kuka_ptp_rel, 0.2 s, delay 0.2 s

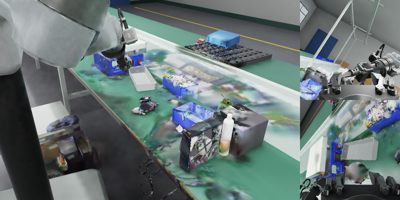R joints -3 33 -62 120 131 0 19, 410 52 198, 38 74 -55, 10 -63 -77, 54. L joints 74 -56 -31 -89 -51 12 75, 365 144 243, 33 -92 21, -84 -19 51, 66. Camera 162 -858 530, 32 82 -47, 93 -36 0

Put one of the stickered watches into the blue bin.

R: PTP_REL {A1 -4.76, A2 -1.94, A3 0.09, A4 -3.11, A5 2.80, A6 -1.56, A7 -16.10}
R: GRIP(33.3)
L: PTP_REL {A1 -2.33, A2 0.61, A3 3.63, A4 2.39, A5 -2.27, A6 -1.78, A7 1.15}
L: GRIP(63.5)
